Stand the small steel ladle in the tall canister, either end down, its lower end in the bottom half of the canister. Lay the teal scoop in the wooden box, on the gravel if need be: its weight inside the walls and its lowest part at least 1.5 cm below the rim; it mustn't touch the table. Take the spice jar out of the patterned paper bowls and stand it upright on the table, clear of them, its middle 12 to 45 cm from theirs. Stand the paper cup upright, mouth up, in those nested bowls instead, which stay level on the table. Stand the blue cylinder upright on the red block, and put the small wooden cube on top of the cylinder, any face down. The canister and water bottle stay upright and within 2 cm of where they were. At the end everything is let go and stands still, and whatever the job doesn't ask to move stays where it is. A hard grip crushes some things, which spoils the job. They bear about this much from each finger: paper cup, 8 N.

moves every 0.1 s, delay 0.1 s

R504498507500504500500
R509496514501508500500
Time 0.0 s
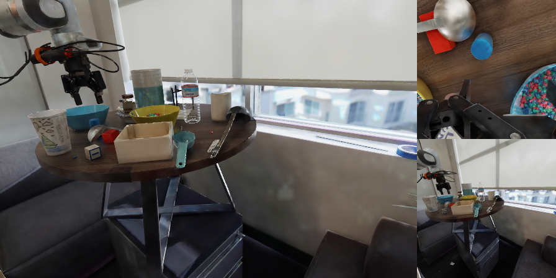C521 R400538434507600502405507531089e363449320

R520490533502518501479
R532484550503526501479
R542480565504533501482
R547479573503537502492
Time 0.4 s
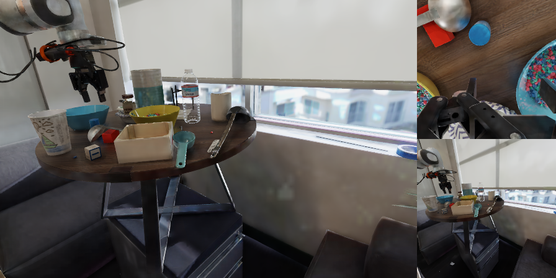C521 R404535441507600504412505546073e366449324

R543482570502535502500
R539483565501532502500
R529487550500525502500
R522489537500518502500
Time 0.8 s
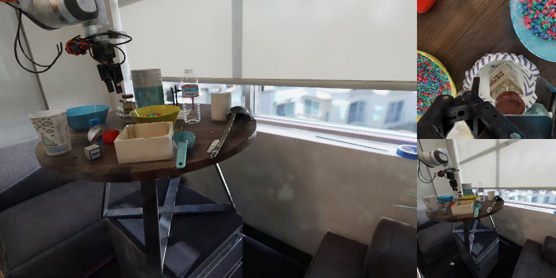C521 R415531459507600506431501573069e375451339

R514491523499511501500
R509492512499507500500
R505493506499504500500
R503494502499503500500
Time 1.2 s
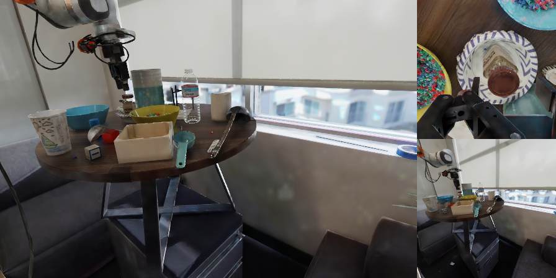C521 R418530466507600506439499580069e379454347

R502494501
R502495501
R503496501
R502498501
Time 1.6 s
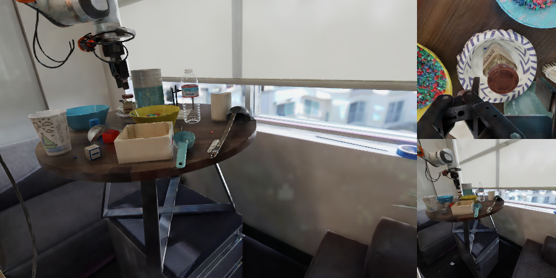C521 R418528466507600506441499581069e379454347

R502500501
hold
hold
hold
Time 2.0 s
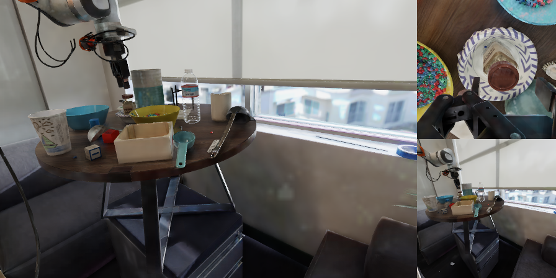C521 R419528467507600505441500581069e380455348

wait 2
R500500499500506499500
R500500500500511499500
R499499500500524500500
R499499501500535500500
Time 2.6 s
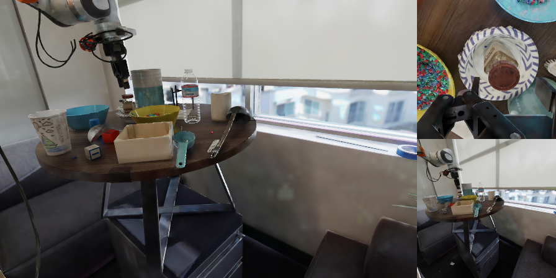C521 R419528466507600504447500585069e380455348

R499500503500539500500
R498500504500540500500
R498501505500531500500
R498501504500524500500
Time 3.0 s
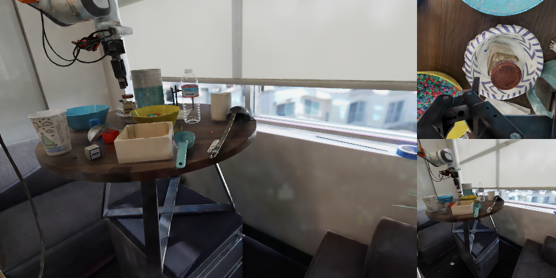C521 R419528466509600501482500598069e380455349

R501513504500514500500
R503526504500507500500
R504538503499503500500
R504547504
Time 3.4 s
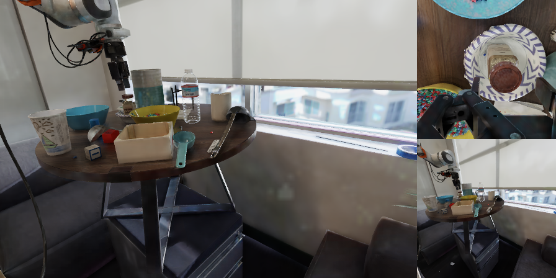C521 R420531467508600499498501600069e381456351

R503544503
R502538502
R501527500
R501519499
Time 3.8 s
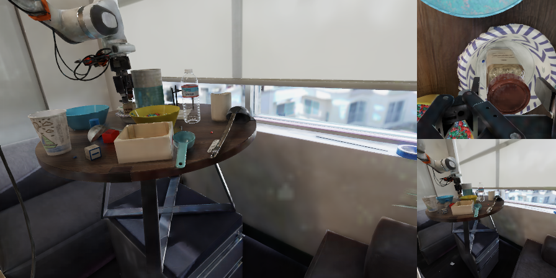C521 R421543468507600497499503600069e383458355

R500511499503500498500
R500507499503500498500
R499503499502500499460
R499501498502500499460
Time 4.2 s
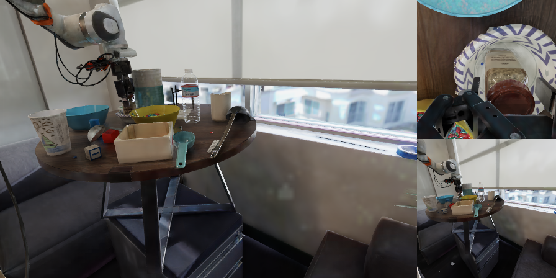C521 R421546468508600498499502600068e384459355

R499499498502500499460
R499498498502500499460
R499498498502500499460
R499497498502500499460
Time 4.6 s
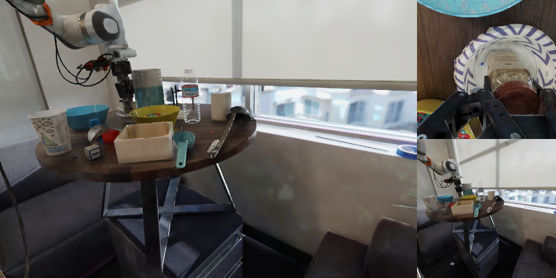C521 R421546468508600498499502600045e384459355

R499489498502500499460
R498481498502500499460
R498465497
R498452496
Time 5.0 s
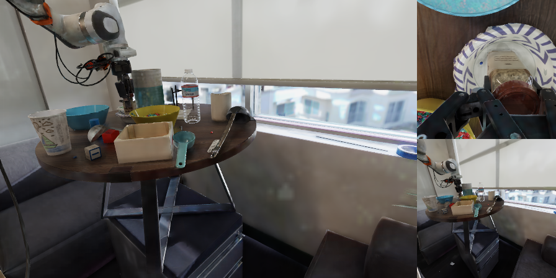C521 R421545468508600498499502600045e383458355

R497453495
R496459495
R495474496
R495487497
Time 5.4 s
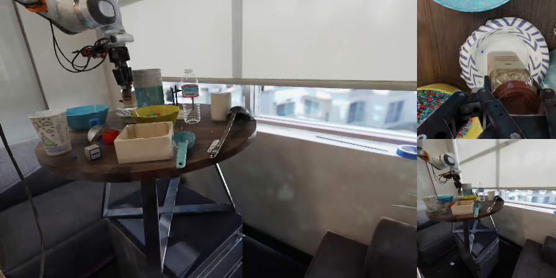C521 R422533468509600499500501600045e382457353

R495494497
R495497497
R495497498
R495497498
R496496498
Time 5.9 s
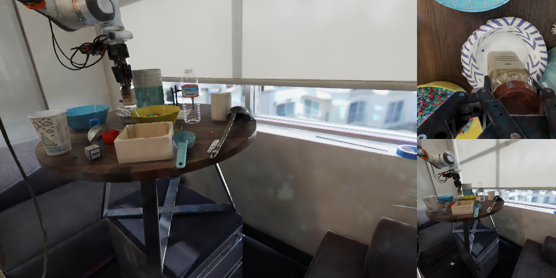C521 R422531468509600499500501600045e382457353

R496496497
R498497497
R499498497
R500500497
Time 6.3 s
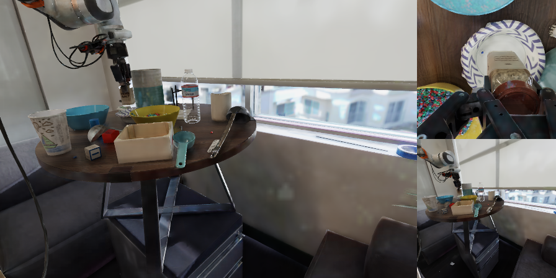C521 R421530468509600500499500600045e381457352

R500502498
R499503498
R499502499
hold
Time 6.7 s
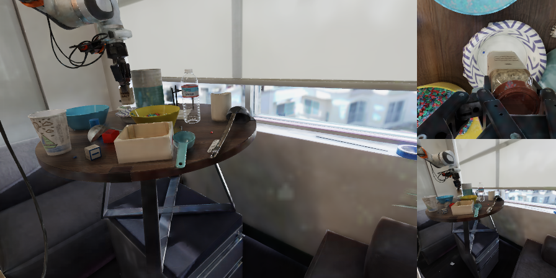C521 R421530467508600499499501600045e381457352

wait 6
R502492501
R503483500
R516477492500497500490
R529474484500495500490
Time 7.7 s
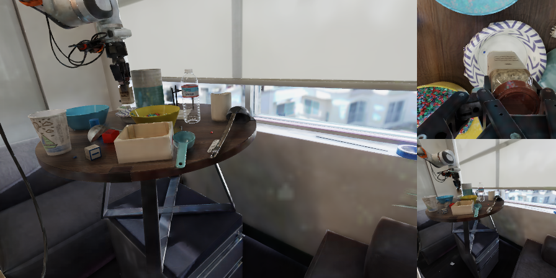C521 R421529467509600500498500600045e381456351

R550480471499492500490
R566487462499489501490
R574494456499488501490
R576499453499487501490
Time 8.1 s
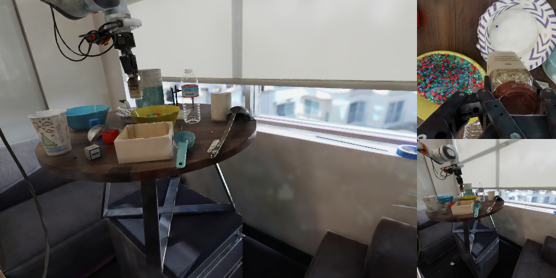C521 R435523460510600501490500599045e382455348

R575502452499486501490
R573502455500486501490
R573501457501486500490
R573501458501486500490
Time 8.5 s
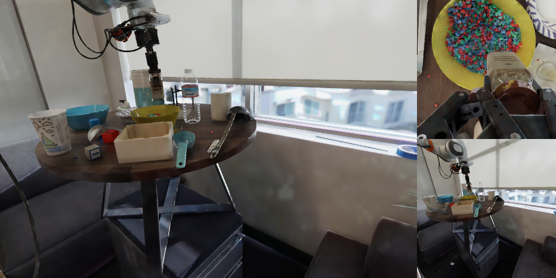C521 R458523445508600501477501597045e386455344

R573501460501486500490
R573501462501486500490
R565505472501488500490
R557510481500490500490
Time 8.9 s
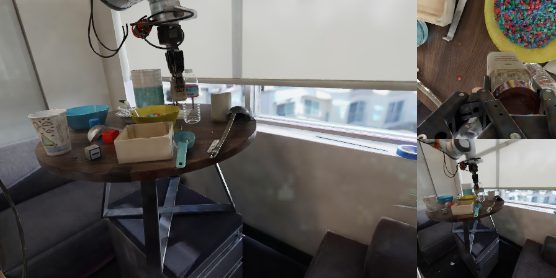C521 R479523430508600503464500593045e390455342

R540524494500493500490
R526537503500495500490
R516543509
R511546508
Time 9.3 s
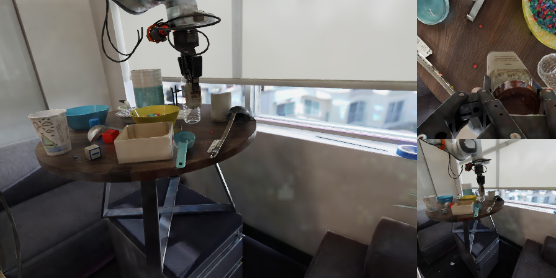C521 R489528425507600503457500590045e394457343

R508544506
R506542504
R505535503
R505530503
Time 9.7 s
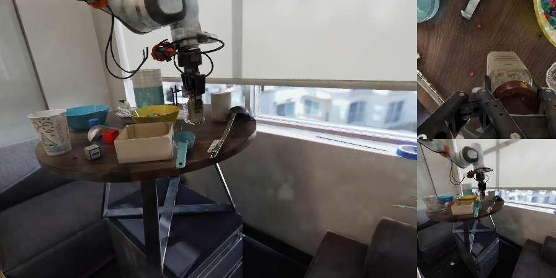C521 R490541426507600503456500590045e396458344

R506520503
R506512503
R506506503
R506503503
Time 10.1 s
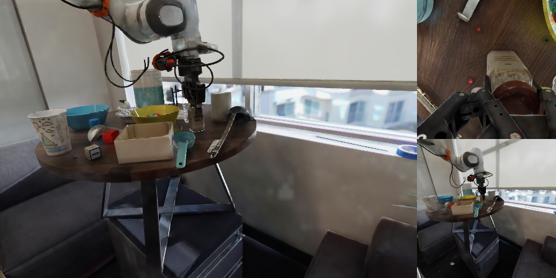C521 R489546426507600503456500590045e397458345

R506503503
R506503503
R506503503
R505503502
R504502502
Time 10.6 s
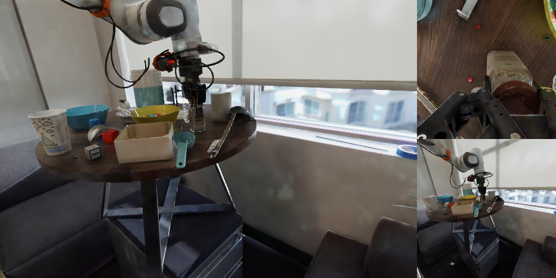C521 R490547426507600503456500590045e397459345

R503501502
R502499502
R501499502
R501499502
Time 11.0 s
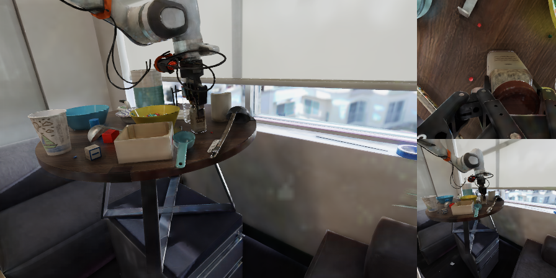C521 R491547426507600503456500590045e398459345

hold
hold
hold
hold
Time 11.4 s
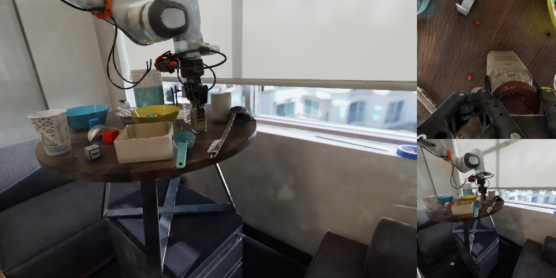C521 R491547427508600504456500590045e398459346

hold
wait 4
R499500499500500500524
R499500499500500500524
R499501499500500500524
